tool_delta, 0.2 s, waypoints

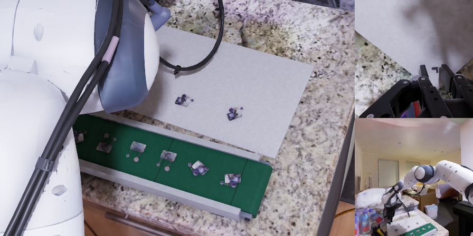R -215 836 746, 1 100 0, -96 1 -29, 26. Camera 863, -14 84 52, 99 16 0

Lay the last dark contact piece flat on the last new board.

R493505512499500497499
